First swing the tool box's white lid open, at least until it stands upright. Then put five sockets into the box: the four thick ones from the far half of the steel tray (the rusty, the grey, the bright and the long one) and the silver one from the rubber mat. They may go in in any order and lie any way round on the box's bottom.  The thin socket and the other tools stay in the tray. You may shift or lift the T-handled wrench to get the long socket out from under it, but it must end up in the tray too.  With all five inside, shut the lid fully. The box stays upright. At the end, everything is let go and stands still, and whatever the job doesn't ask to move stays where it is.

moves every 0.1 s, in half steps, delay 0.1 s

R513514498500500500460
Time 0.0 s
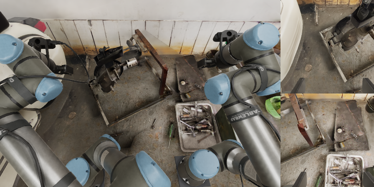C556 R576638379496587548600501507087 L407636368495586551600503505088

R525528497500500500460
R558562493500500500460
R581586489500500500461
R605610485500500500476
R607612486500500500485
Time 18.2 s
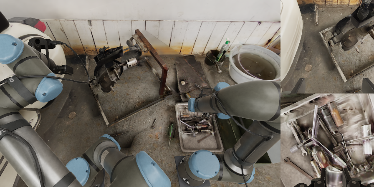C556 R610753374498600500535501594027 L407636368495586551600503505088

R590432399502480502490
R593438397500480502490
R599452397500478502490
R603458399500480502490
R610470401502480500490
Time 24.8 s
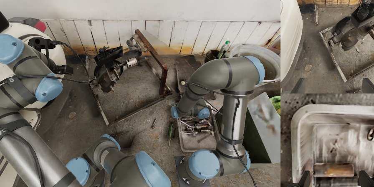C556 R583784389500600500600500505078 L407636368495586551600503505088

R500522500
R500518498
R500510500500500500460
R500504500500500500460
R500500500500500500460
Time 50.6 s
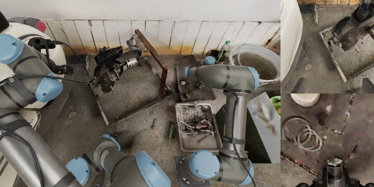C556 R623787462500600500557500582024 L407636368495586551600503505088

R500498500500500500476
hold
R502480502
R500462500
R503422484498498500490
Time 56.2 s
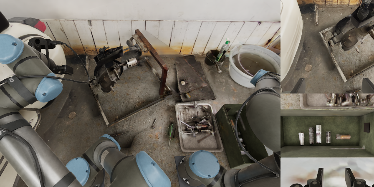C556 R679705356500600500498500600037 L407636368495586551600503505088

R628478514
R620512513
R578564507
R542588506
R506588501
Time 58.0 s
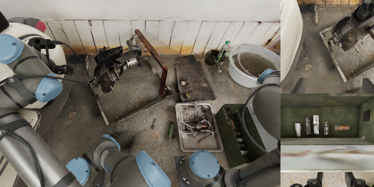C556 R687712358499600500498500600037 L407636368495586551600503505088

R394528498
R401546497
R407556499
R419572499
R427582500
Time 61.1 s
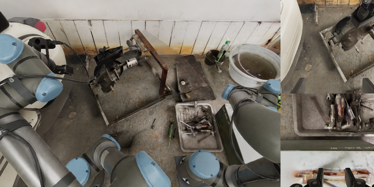C556 R650725358500600500498500600037 L407636368495586551600503505088

hold
hold
hold
hold
hold
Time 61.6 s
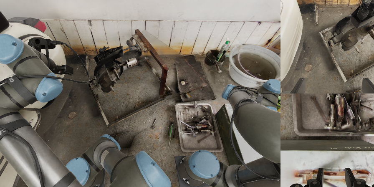C556 R650725358500600500498500600037 L407636368495586551600503505088

hold
hold
hold
hold
hold
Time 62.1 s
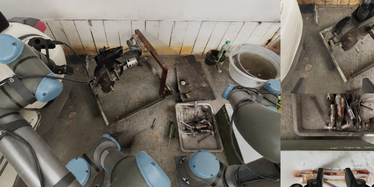C556 R650725358500600500498500600037 L407636368495586551600503505088

done
